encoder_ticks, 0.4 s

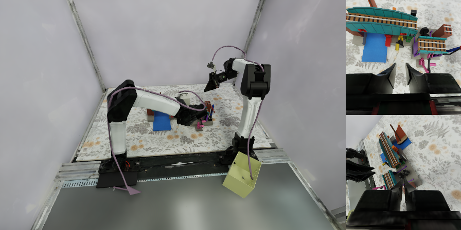R joints -6 112 97 -62 -59 -47, 400 -204 182, 20 85 -49, 81 -42 -40, 4. L joints -76 103 71 -35 -55 -68, 214 -38 118, 85 -2 -52, 3 -100 8, 30. Camera -381 67 707, 73 -6 -69, -8 -100 0
1985,3326,3153,1340,1377,1511,4,1185,3218,2858,1644,1423,1273,30

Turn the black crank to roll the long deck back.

1985,3326,3153,1340,1377,1511,4,1237,3132,2698,1880,1475,1357,31
